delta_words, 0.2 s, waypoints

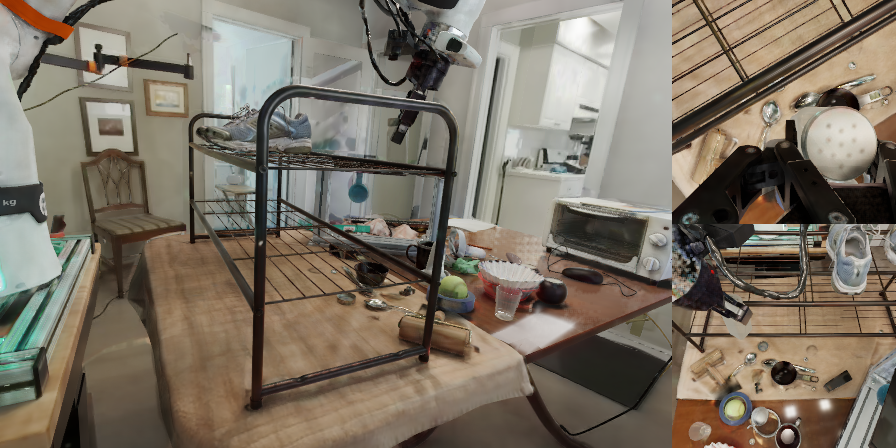R 128 -12 779, -33 94 6, 9 -3 100, 46. Camera 358, 1 23 97, 100 -7 0

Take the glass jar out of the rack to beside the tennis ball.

R right 37 down 73 away 5 tipnear 1 cw 14 tipleft 1 close 40
